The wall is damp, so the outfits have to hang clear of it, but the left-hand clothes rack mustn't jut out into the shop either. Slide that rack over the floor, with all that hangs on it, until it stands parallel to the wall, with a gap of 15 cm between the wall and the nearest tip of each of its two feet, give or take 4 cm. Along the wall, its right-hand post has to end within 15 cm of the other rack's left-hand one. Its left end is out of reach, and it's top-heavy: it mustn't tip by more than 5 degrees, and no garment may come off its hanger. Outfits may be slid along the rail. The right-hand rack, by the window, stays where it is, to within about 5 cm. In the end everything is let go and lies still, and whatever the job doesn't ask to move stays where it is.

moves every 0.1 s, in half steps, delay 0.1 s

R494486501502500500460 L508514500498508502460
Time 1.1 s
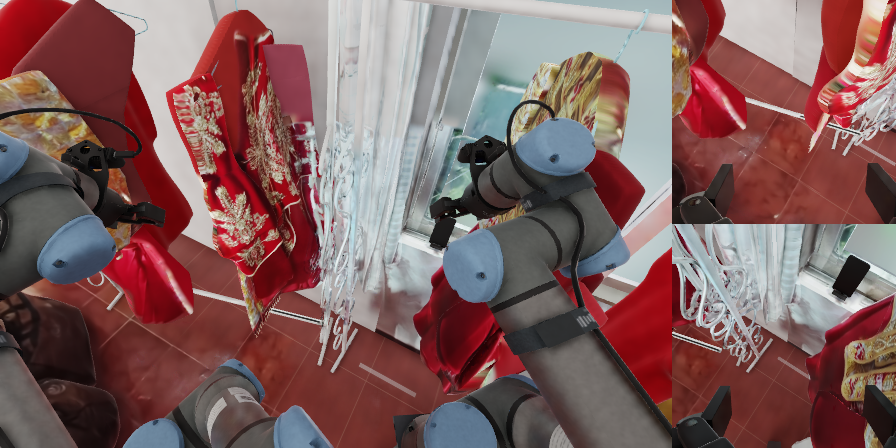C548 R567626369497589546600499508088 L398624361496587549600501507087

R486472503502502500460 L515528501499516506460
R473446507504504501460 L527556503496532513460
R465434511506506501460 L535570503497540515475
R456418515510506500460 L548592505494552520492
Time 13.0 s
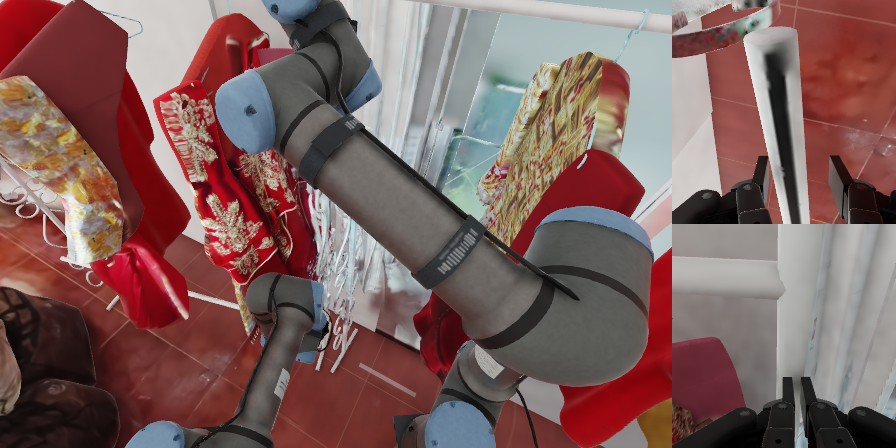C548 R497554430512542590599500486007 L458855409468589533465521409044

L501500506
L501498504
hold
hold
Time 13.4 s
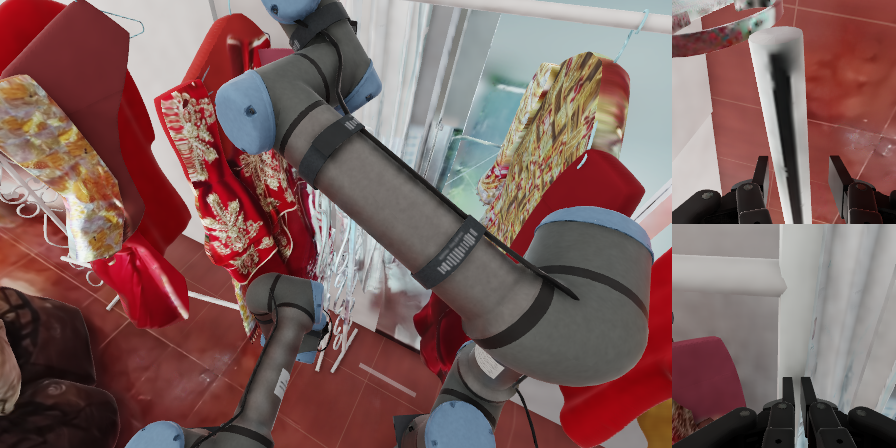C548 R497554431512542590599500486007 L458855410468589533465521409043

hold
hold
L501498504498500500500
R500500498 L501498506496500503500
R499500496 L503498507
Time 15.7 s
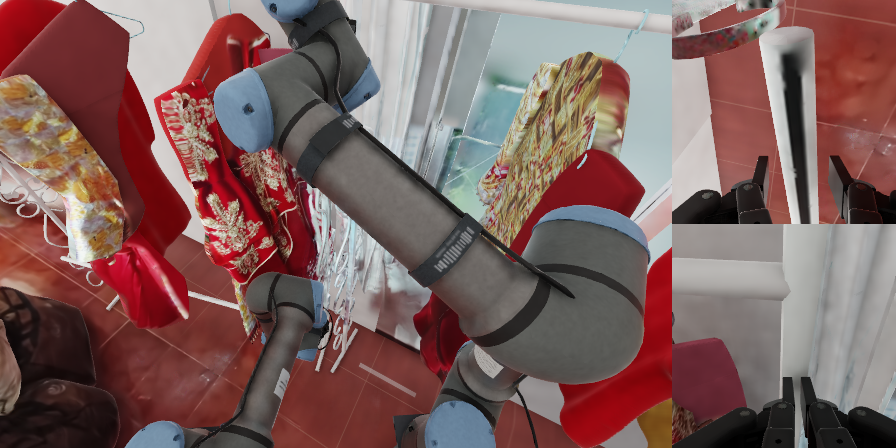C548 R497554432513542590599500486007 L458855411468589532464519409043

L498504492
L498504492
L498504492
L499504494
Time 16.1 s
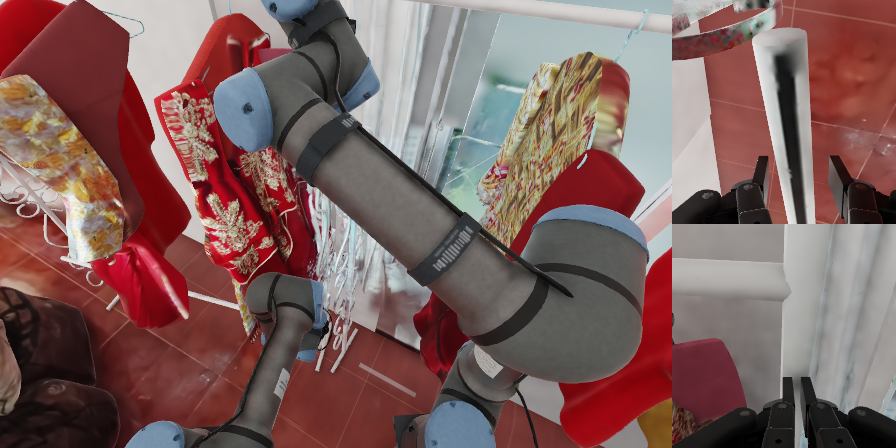C548 R496554432512542590599500486007 L458855410468589531464519409043

L499502496
hold
L500500498
L500502498
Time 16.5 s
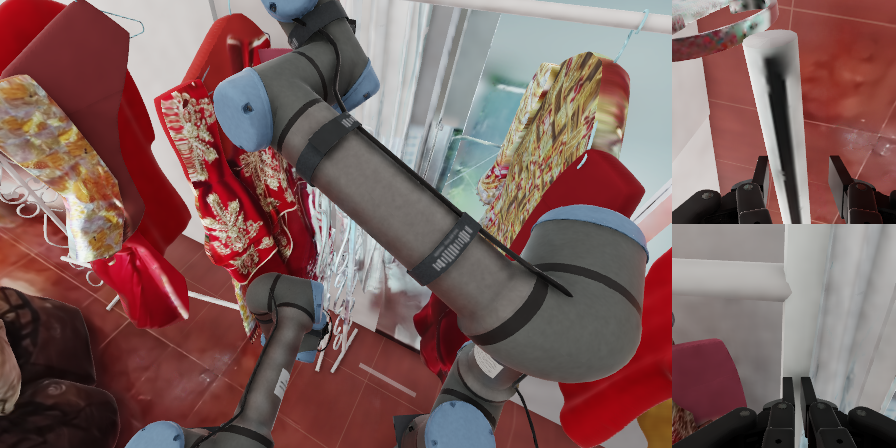C548 R496554432512542590599500486007 L458855410468589532464519409043

L499502496
L499502496
L499502494
L499502494
L499502494
L499504494
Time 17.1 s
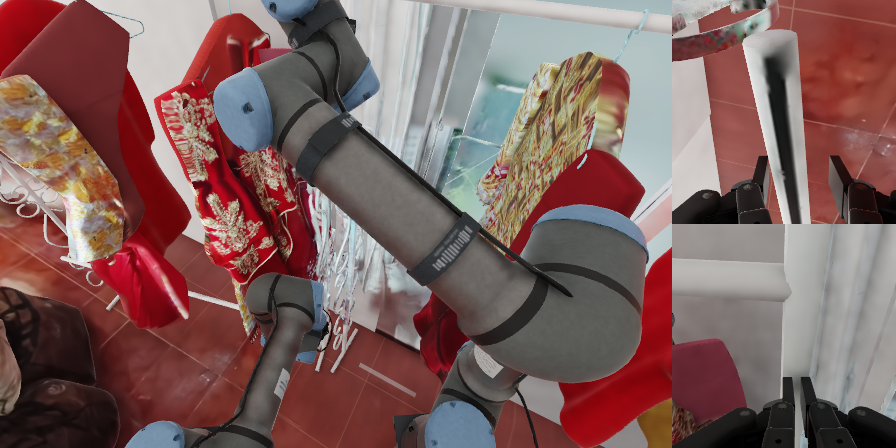C548 R496554432512542590599500486007 L458855410468589532464520409043

L497504493
L497504493
R500500498 L496504491
R499500496 L496504491
R499500496 L496504489
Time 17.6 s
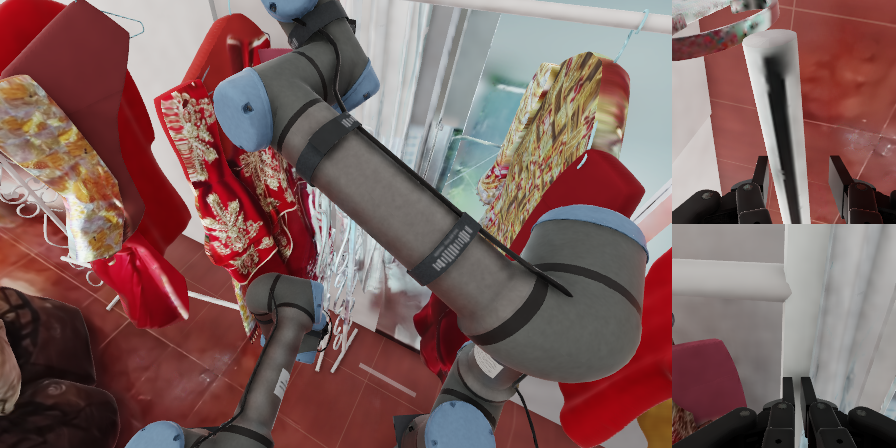C548 R496554432512542590599500486007 L458855409468589532464520409043

R501500494 L496504489
R501502494 L496504489
R499502494 L496504489
R499500494 L495504487
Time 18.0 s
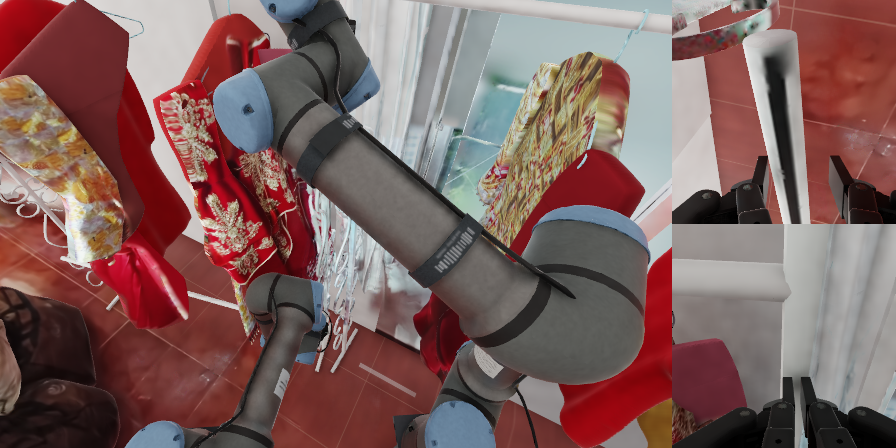C548 R496554431512542590599500486007 L458855409468589532464520409043

R499500494 L495504487
R501500494 L495504487
R501500494 L495504487
R501500494 L495504487
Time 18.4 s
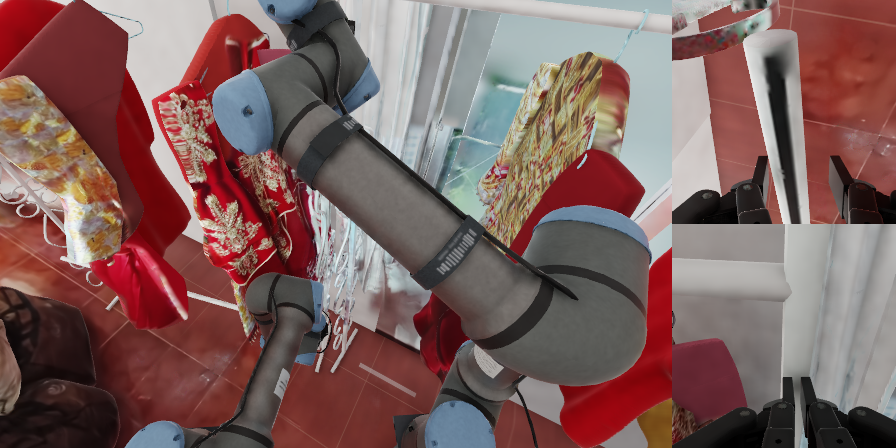C548 R496554430512542590599500486007 L458855408468589532464520409044

R499500494 L495504487
R499500494 L495506487
R499500494 L495506487
R500500492 L495506487
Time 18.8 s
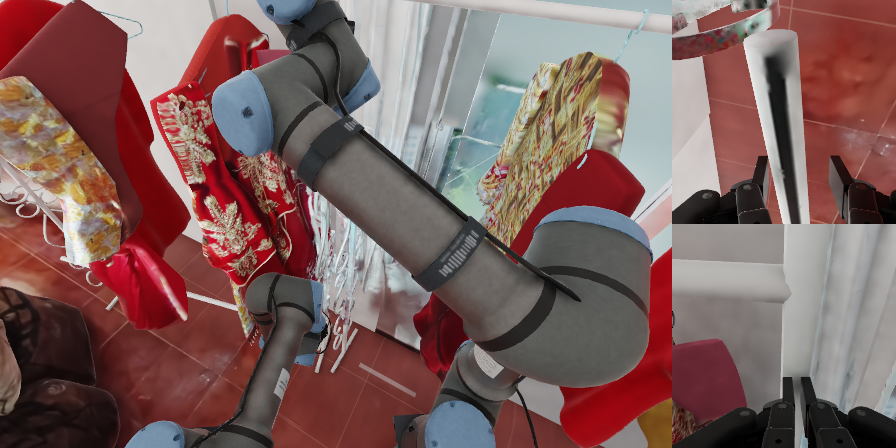C548 R496554429512542590599500486007 L457855407468589532464520409044

R500502492 L495506487
R501502494 L495506485
R499500494 L495506485
R499500494 L495506485
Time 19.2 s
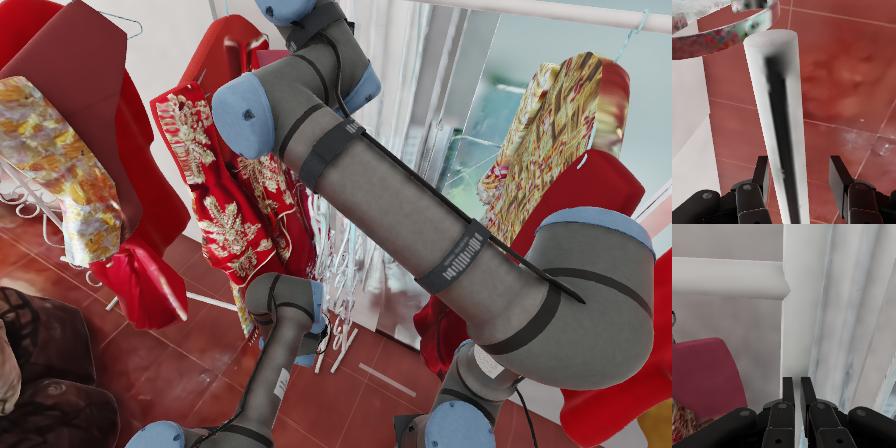C548 R496554428512542590599500486007 L457855407468589533464520409044

R498500492 L495506485
R501500494 L495506485
R501500494 L495506485
R501500494 L495506485
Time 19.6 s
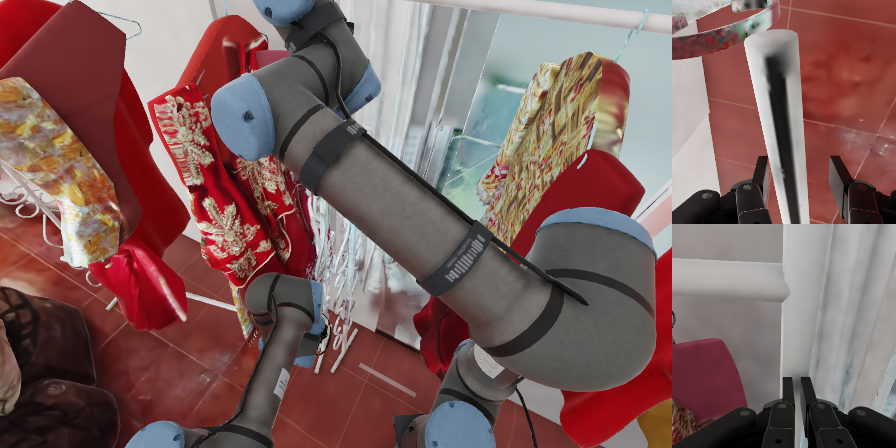C548 R495554427512542590599500486007 L457855406468589533464521409044

R501500494 L495506485
R499500494 L495506483
R499502494 L495506485
R499502494 L495506483
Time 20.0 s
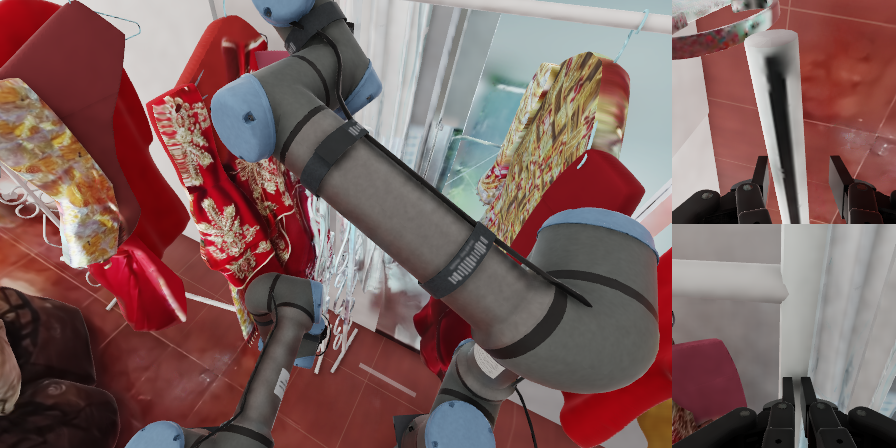C548 R495554427512542590599500486007 L457855405468589533464521409044

R501500494 L495506485
R501500494 L495506483
R501500494 L495506485
R501500494 L495508485
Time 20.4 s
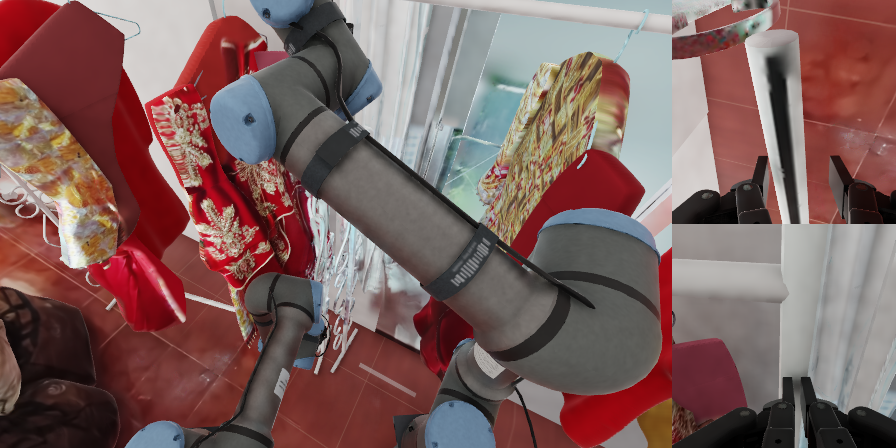C548 R495554426512542590599500486007 L456855404468589533464521409044

R499500494 L495508485
R499502494 L495508485
R499502494 L495508483
R500500492 L495508483
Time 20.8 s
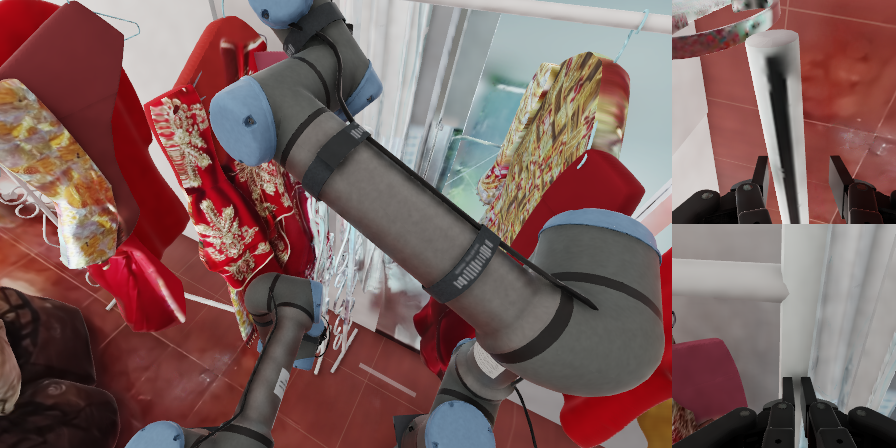C548 R495554425512542590599500486007 L456855404468589533464521409044

R500500492 L494508481
R501500494 L494508481
R499502494 L494508481
R499500494 L495508483
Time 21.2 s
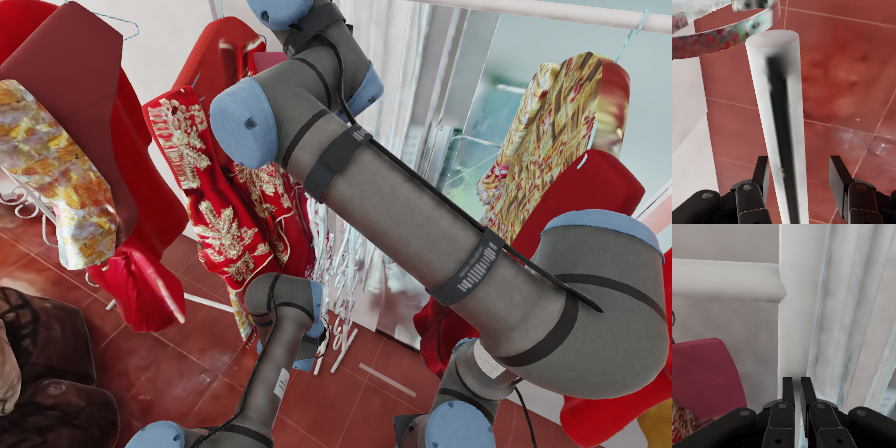C548 R495554424512542590599500486007 L456855403468589533464521409044

R499500494 L495508483
R501500494 L495508483
R501500494 L494508481
R501500494 L494508481
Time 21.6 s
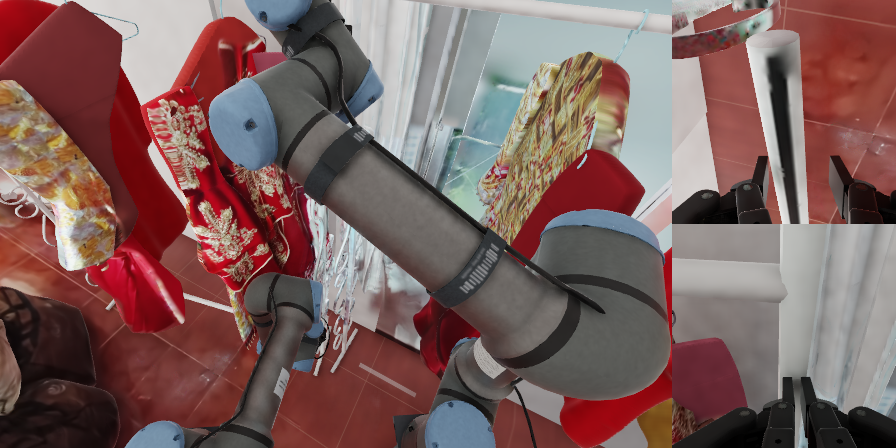C548 R494554423512542590599500487007 L456855402468589533464521409044

R499500494 L494508481
R499502494 L494508481
R499502494 L494508481
R501502494 L494508481
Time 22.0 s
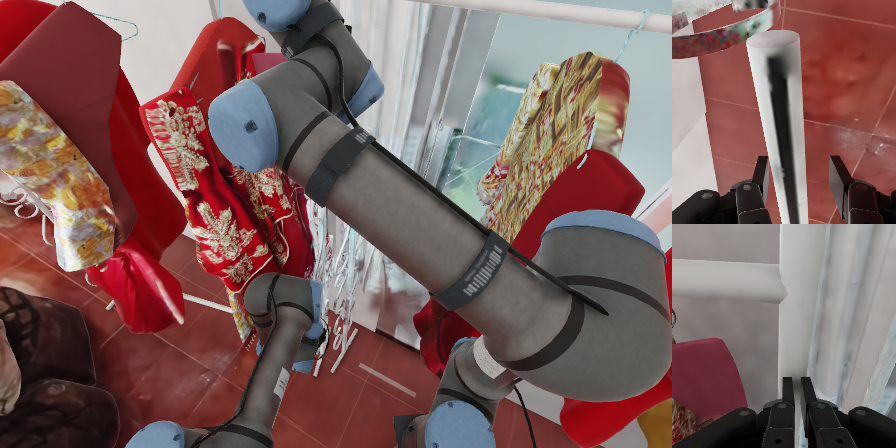C548 R494554422512542590599500486007 L455854402468589533464521409044

R501500494 L495508483
R501500494 L495508483
R499500494 L495508483
R499500494 L494508481
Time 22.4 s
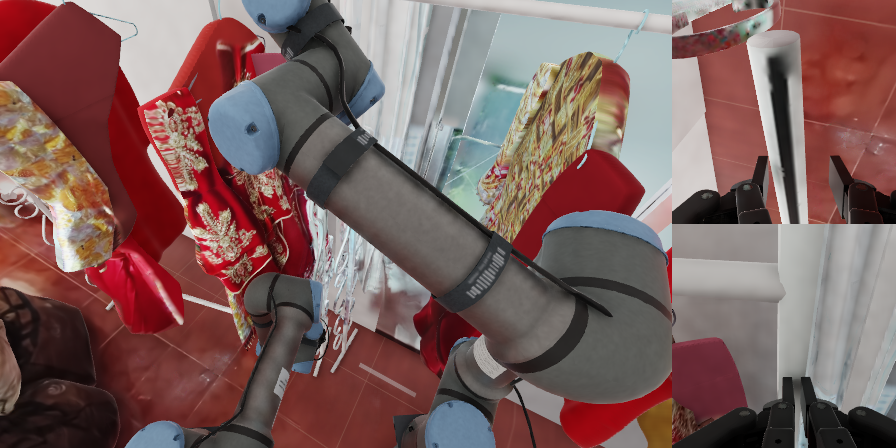C548 R494554421512542590599500486007 L455854401468589533464521409044

R499500494 L494510481
R501500494 L494510481
R501502494 L494510481
R501502496 L494510481
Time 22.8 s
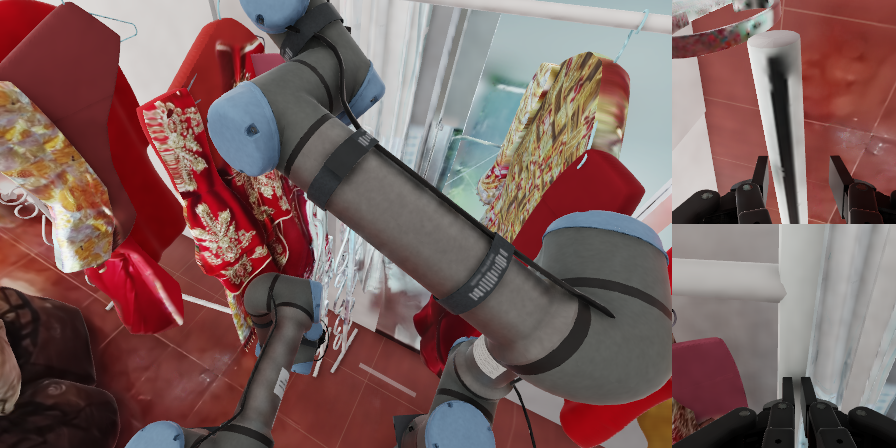C548 R494554420512542590599500486007 L455854400468589533464521409044

R499502496 L494510481
L495510483
L495510483
L495510485
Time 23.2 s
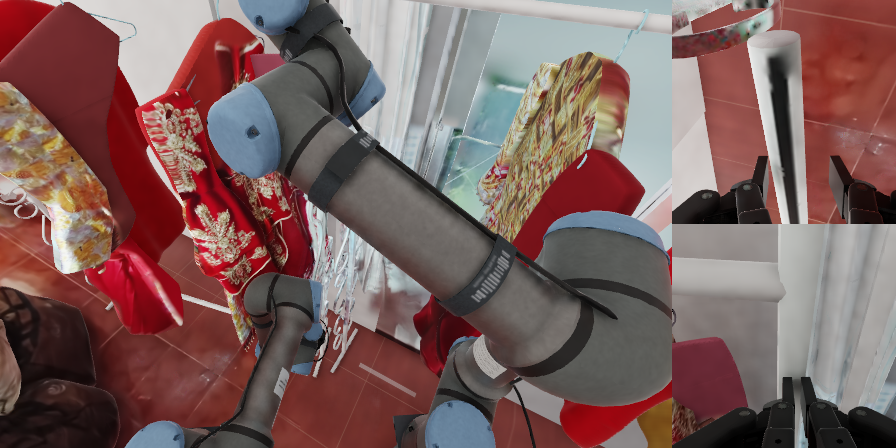C548 R493554420512542590599500486007 L455854400468589533464521409044

L495510485
L495510485
L495510485
L495510485
L495510485
L495510485
L495510485
L495510485
L495510485
L495510485
L495508483
L495506483
R500500498 L495506483
L495506485
R499500496 L495508485
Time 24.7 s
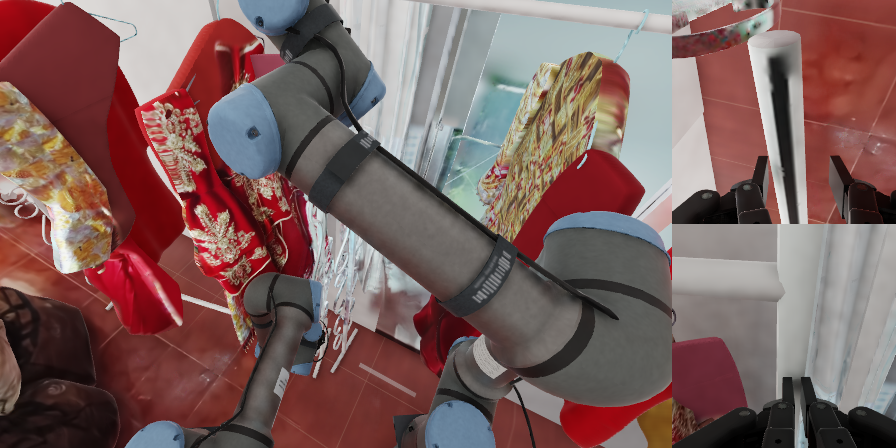C548 R494554420512542590599500486007 L455854399468589533464521409044

L495508485
R499500496 L495508485
R499500496 L495508483
R499500494 L494508481
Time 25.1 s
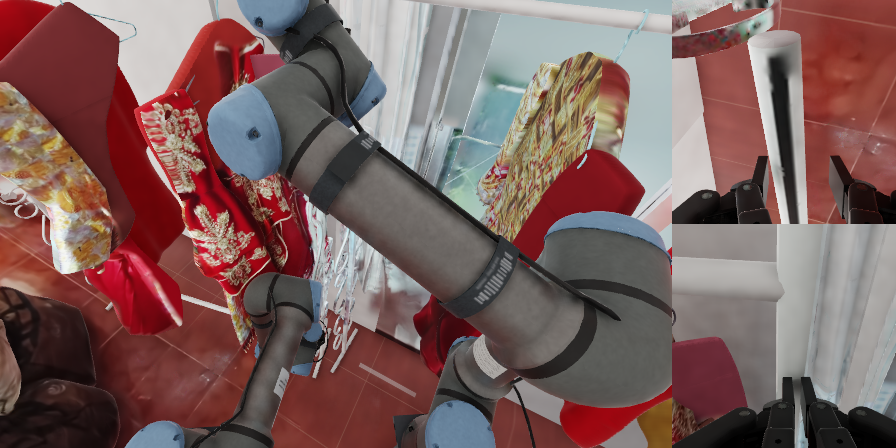C548 R493554419512542590599500486007 L454854399468589533464521409044

R499500494 L494508481
R499500494 L494508481
R499500496 L495508483
R499500496 L494508481
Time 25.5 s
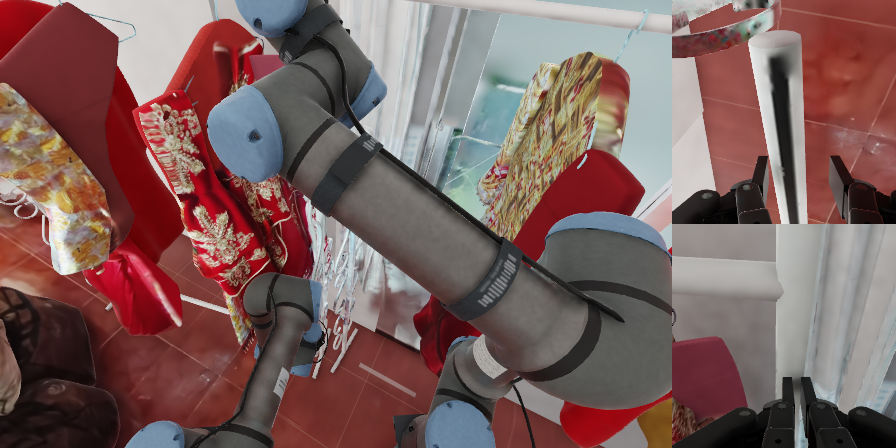C548 R493554418512542590599500486007 L454854398468589533464521409044

R499500496 L494508481
R499500494 L494508481
R499500494 L495508483
R499500494 L495508483
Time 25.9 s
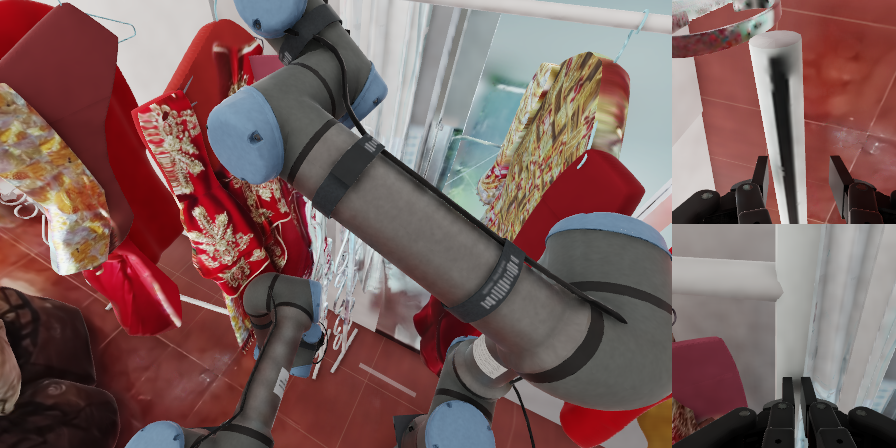C548 R493554417512542590599500486007 L454854398468589533464521409044

R499500494 L494508481
R499500494 L494508481
R499500494 L494508481
R499500496 L494508481
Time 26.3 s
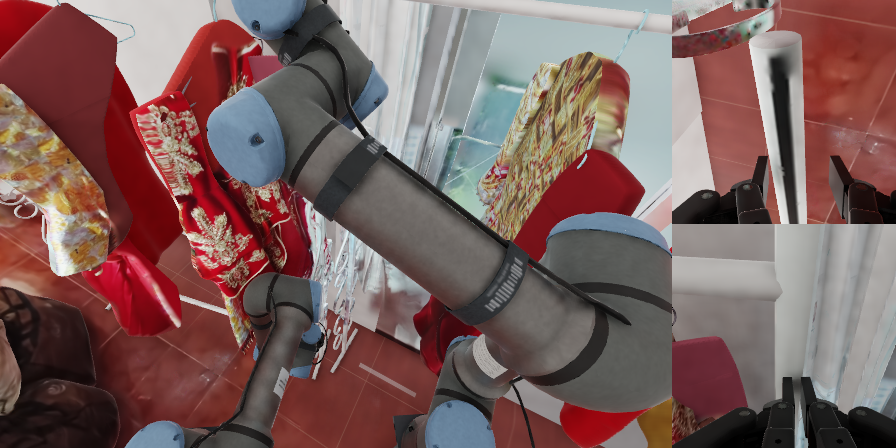C548 R493554416512542590599500486007 L454854397468589533464521409044

R499500496 L494508481
R499500496 L494508481
R499500494 L494508481
R499500494 L494508481
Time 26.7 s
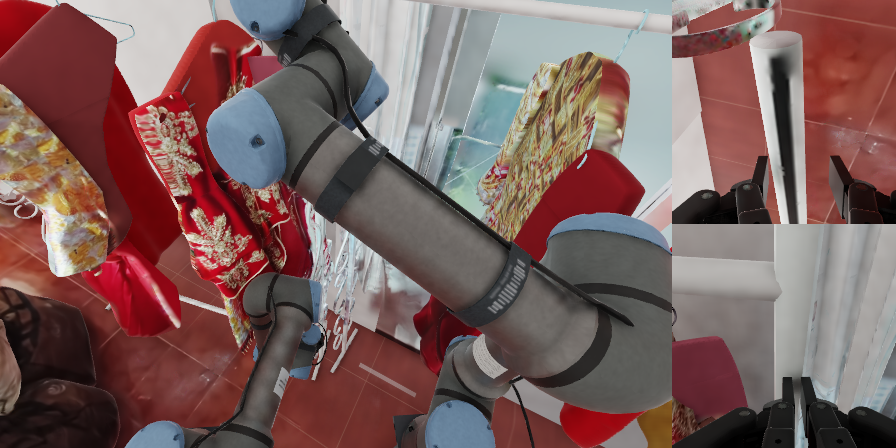C548 R493554416512542590599500486007 L453854396468589533464521409044

R499500494 L494510481
R499500496 L494510481
R499500496 L494510481
L494510481
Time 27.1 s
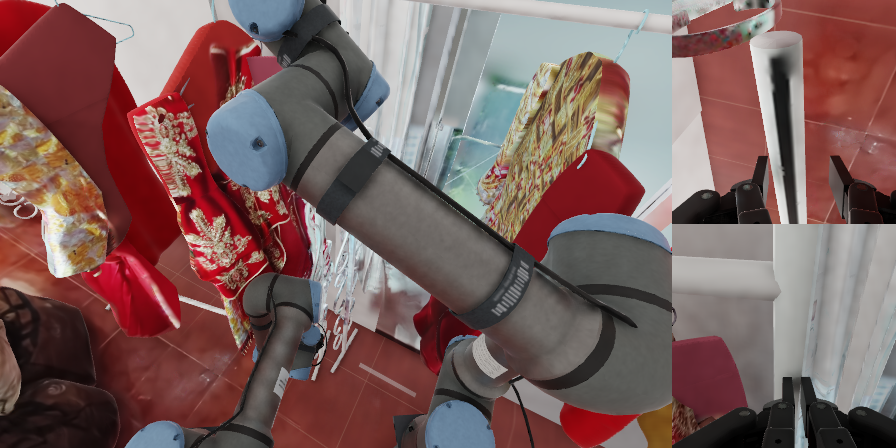C548 R493554415512542590599500486007 L453854396468589533464521409044

L494510481
L495510483
L495510483
L495510483
L495510483
L495510483
L495510483
L495510483
L495510483
L495510483
L495510483
L495510483
L495510483
L495510483
R497500493 L495506487
R495500485 L496504491
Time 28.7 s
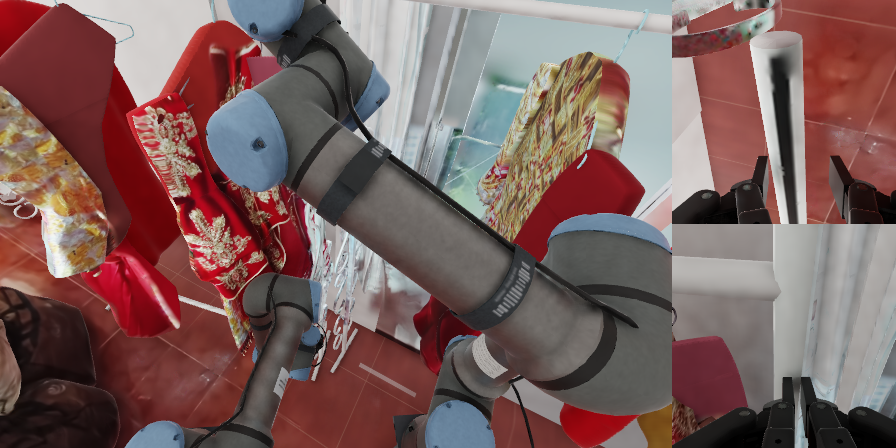C548 R492554414512542590599500486007 L453854395468589533464521409044

R495500485 L500502498
R498500492 L501498506
R500500500 L503494507
L505488507
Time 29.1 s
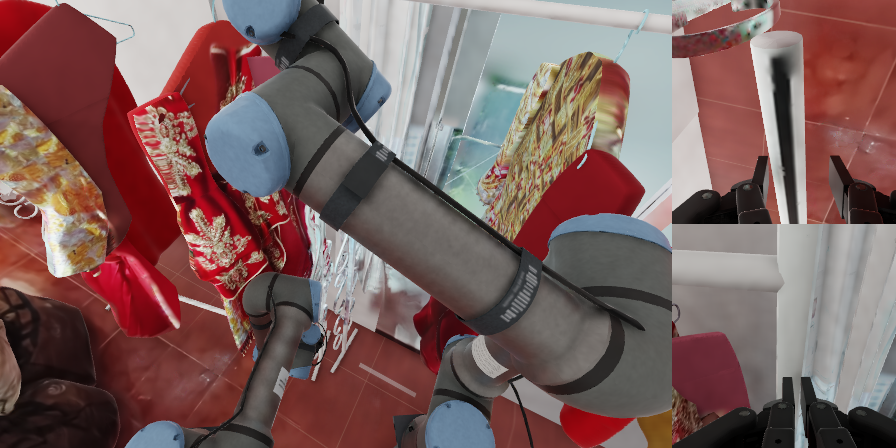C548 R492554412512542590599500486007 L453854396468589532464519409043

L509472496
L514458487
R500506498500504500540 L511462482512498500509
R500512498500506500540 L504476481526494497509
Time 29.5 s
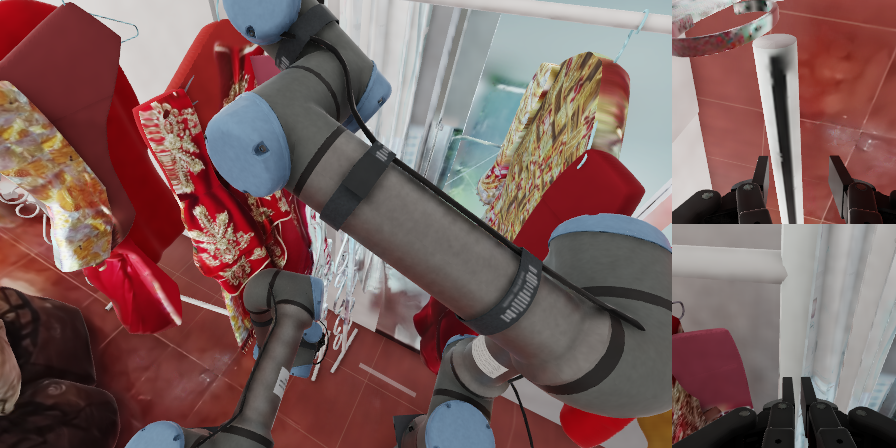C548 R492554412513542590599500486008 L455848394468589532464520409044

R497522496500510500540 L493492473544490494508
R497530496500512500532 L485498464551488492500
R495538495500516500519 L470508463557488491500
R495542495500518500507 L461512467558488493500
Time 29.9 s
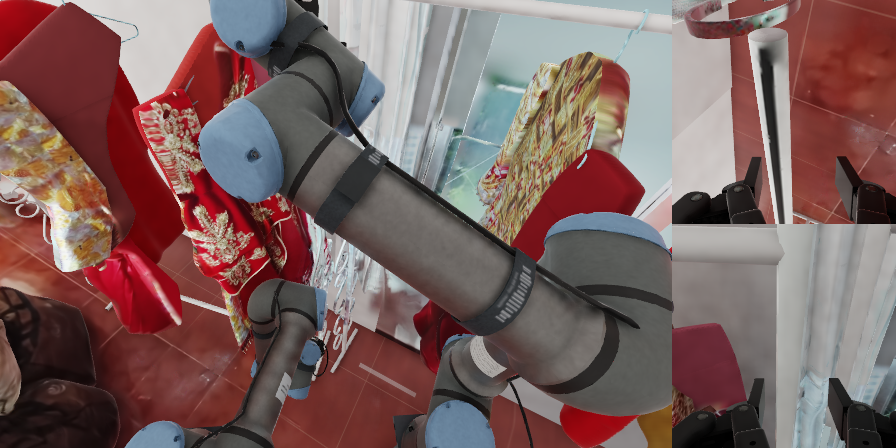C548 R492559412519542589598500479053 L453847389469577556471548417052

R495542495500518500500 L436524474558486493500
R495540497500518500500 L416532478556486493500
R496540499502518500500 L394540488547488493500
R494540501502520500500 L387538494538492495500
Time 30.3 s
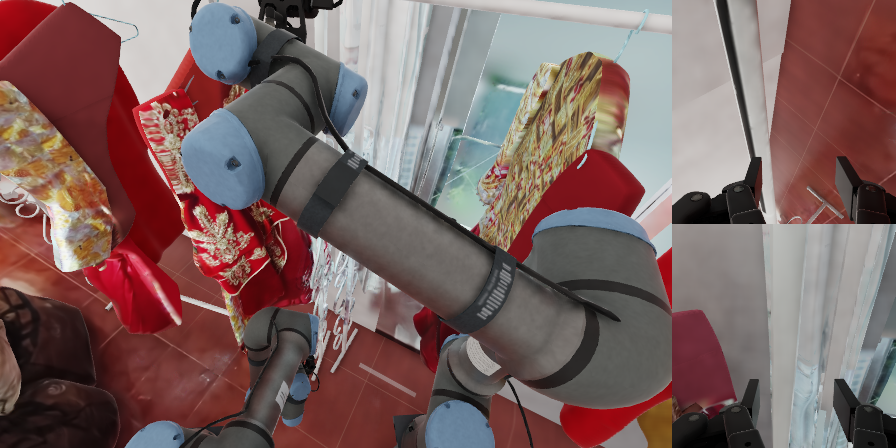C548 R491566411530542586595500468053 L439852385466555576480575437052

R494538501502520500500 L380532501528494497500
R494536503500518500500 L379526505522494500500
R494536503500518500500 L378520510516496501500
R495536505500518500500 L376516514513498502500
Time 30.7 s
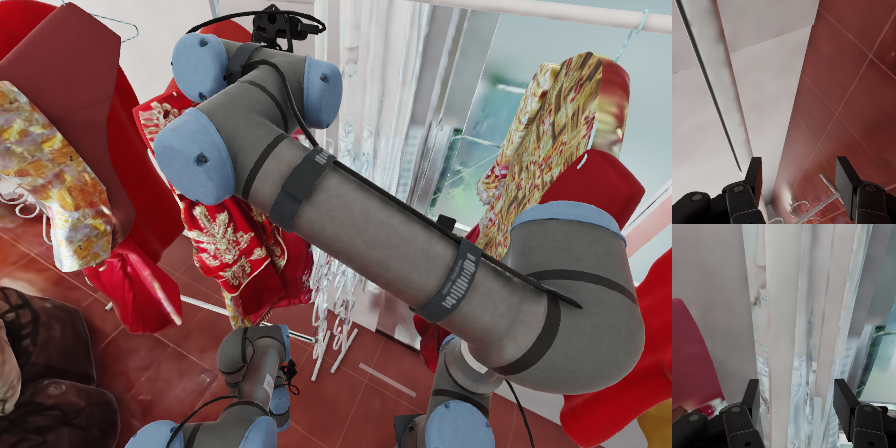C548 R490573411539542582590500457053 L417858386464543583483584449052

R495536507500520500500 L375510518508500500500
R496534511500518500500 L376504522
R496532513502518500500 L377496526500502502500
R499530515502518500500 L377492530
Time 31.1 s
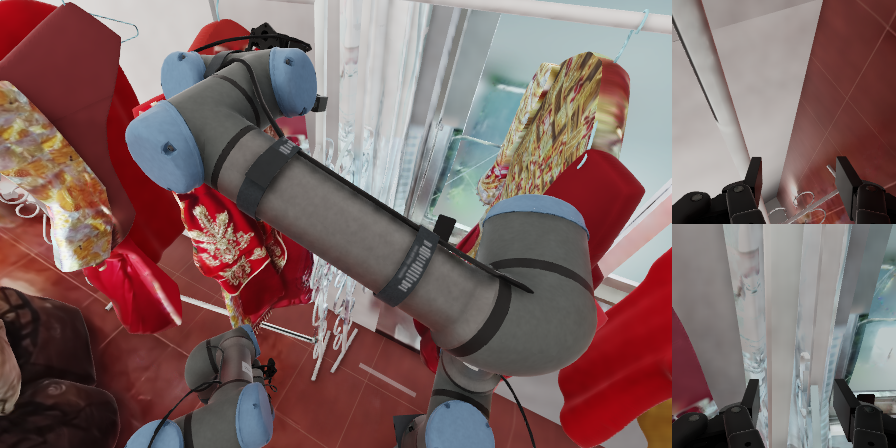C548 R490579413549541577584500446053 L395859389464540584483586452052

R501530518502520500500 L381486539497506505500
R502528520500520500500 L383482545495506505500
R507524527500518500500 L388474554491510506500
R510520531500518500500 L391470560489510506500
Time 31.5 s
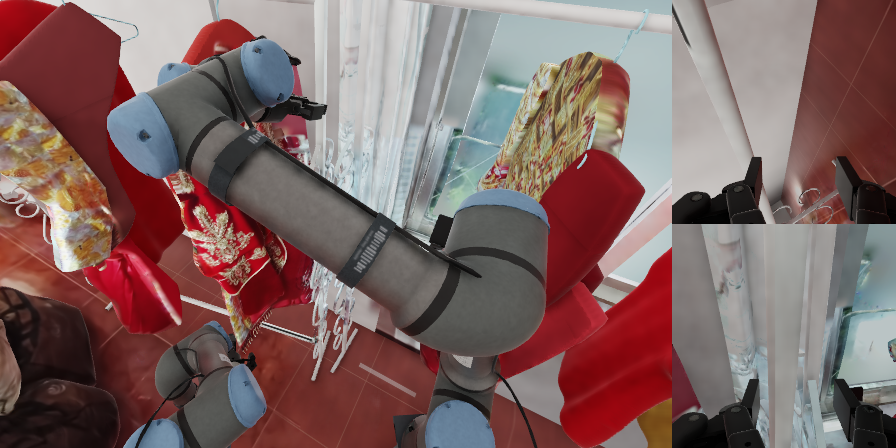C548 R490584416558541571577500437053 L374856397466542584479584450052

R514514532500514500500 L402466572487514507500
R514510530500512500500 L408464581485514507500
R517506525500506500500 L429466585485514505500
R516504521500506500500 L445470584487514505500
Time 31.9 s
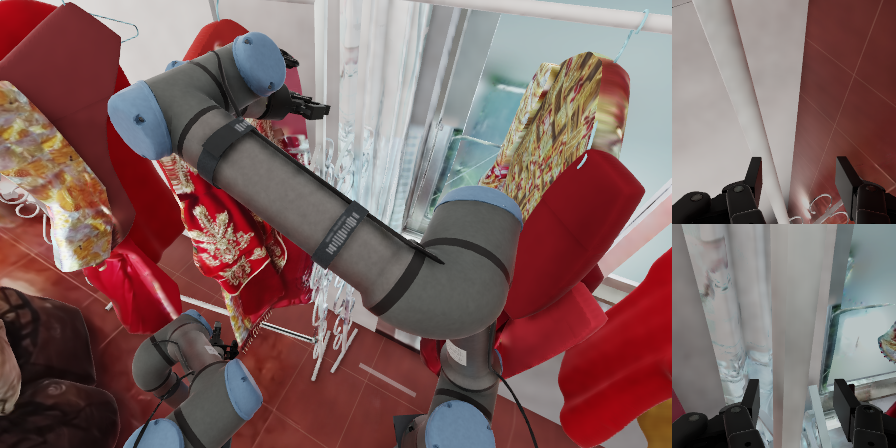C548 R493586422563541566572500431053 L358850410471548583471578445052

R513502516 L466482576489512504500
R511500514 L477488568491510504500
R508500511 L487498547494506501500
R508500509 L488502535
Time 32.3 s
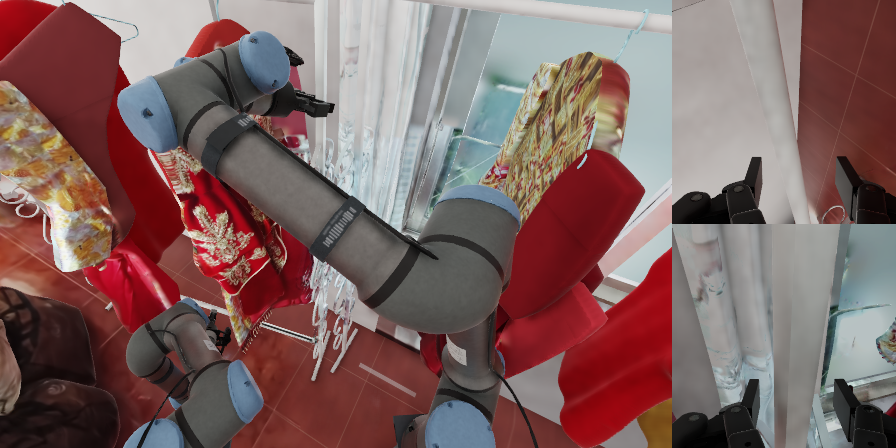C548 R495587425564541565571500430053 L354848422476553581466574442052

R505498505 L493502518
L500502508
hold
hold
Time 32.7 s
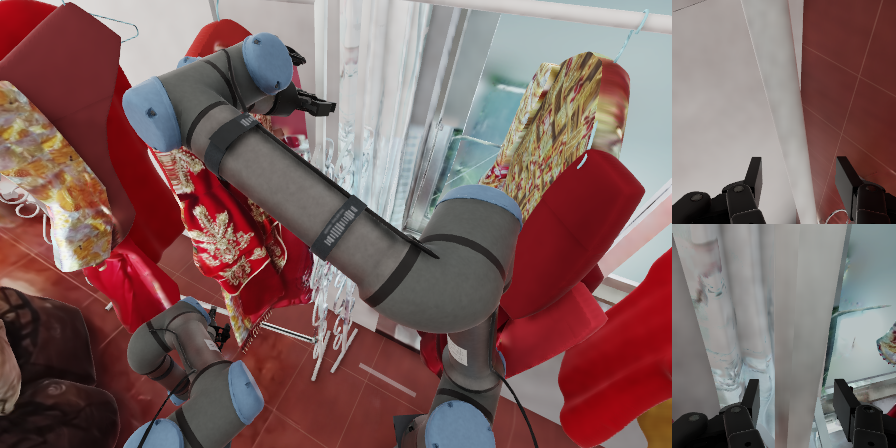C548 R495587425564541565571500430053 L353849424476553581466574442052

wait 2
R502500498 L496504509
L493510518
R503500495 L490518533
R503500495 L491524536
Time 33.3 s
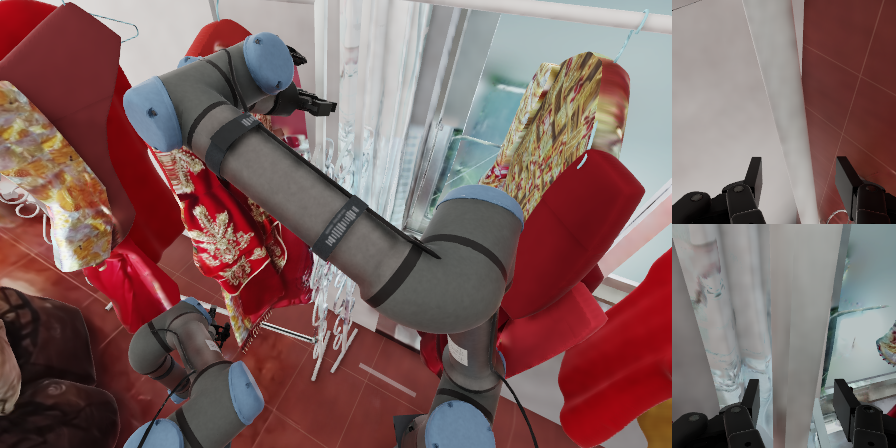C548 R496587425564541565571500430053 L352850427476553581466574442052

R503500495 L491522538
R503502495 L492518532
R503502495 L495512525498500502500
R503502495 L496510519
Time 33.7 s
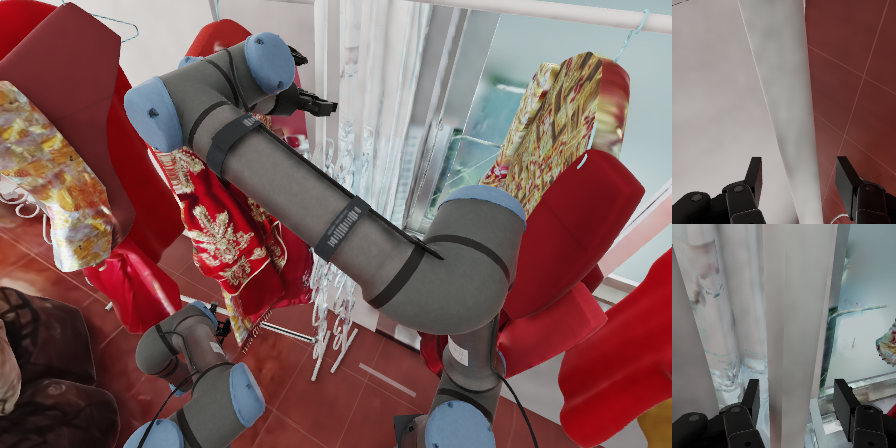C548 R496587424564541565571500430053 L350853433476553581466574442052

R504500497 L498504511
R502500498 L499500506
L500496502
R502502498 L501494504
